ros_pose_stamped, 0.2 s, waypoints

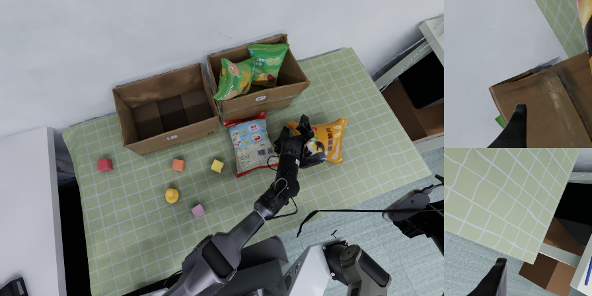R 139 -455 254, 49 -50 -71, 45 -56 70, 99. L 415 -288 129, 82 -52 -25, 1 44 -90, 76. Camera 236 3 763, 25 -7 -97, -26 -97 0
right_pose: {position: {x: 0.1389, y: -0.4555, z: 0.2542}, orientation: {x: 0.870, y: 0.317, z: 0.154, w: 0.345}}
right_gripper: {position: 0.0994}
left_pose: {position: {x: 0.4145, y: -0.2882, z: 0.1288}, orientation: {x: -0.238, y: 0.753, z: -0.471, w: 0.392}}
left_gripper: {position: 0.0759}

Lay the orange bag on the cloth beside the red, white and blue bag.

right_pose: {position: {x: 0.1388, y: -0.4552, z: 0.2548}, orientation: {x: 0.868, y: 0.323, z: 0.156, w: 0.343}}
right_gripper: {position: 0.1002}
left_pose: {position: {x: 0.4158, y: -0.2856, z: 0.1255}, orientation: {x: -0.239, y: 0.757, z: -0.461, w: 0.397}}
left_gripper: {position: 0.0756}
